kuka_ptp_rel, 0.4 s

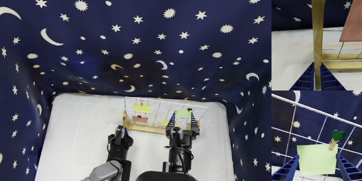R joints -12 -30 47 -129 58 67 -38, 448 -147 301, 100 -5 1, -5 -94 35, 73. L joints -18 32 -55 -103 -40 56 6, 440 117 74, 90 -6 -42, -6 -100 0, 13. Camera 75 54 1230, 45 1 -89, 7 -100 2

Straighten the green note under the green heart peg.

R: PTP_REL {A1 -0.25, A2 2.31, A3 -2.56, A4 -4.06, A5 -7.43, A6 2.34, A7 0.41}
R: GRIP(68.4)
L: GRIP(8.1)
